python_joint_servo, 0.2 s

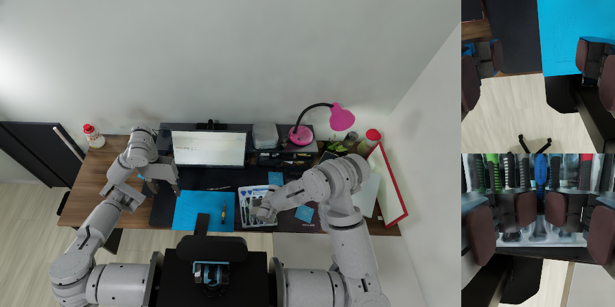R joints 38 108 109 108 138 -12 -121, 406 -194 23, 17 2 -99, 8 -100 -1, 15. L joints -150 -89 130 -110 -66 142 -77, 439 270 207, 0 0 -100, -13 -99 0, 98. Camera -104 -39 1334, 57 1 -82, 3 -100 1
right.servo_j([0.666, 1.889, 1.910, 1.885, 2.417, -0.201, -2.106])
right.gripper.move(0.015)
left.servo_j([-2.611, -1.557, 2.260, -1.919, -1.154, 2.484, -1.348])
left.gripper.move(0.098)

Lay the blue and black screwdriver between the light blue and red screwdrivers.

left.gripper.move(0.093)
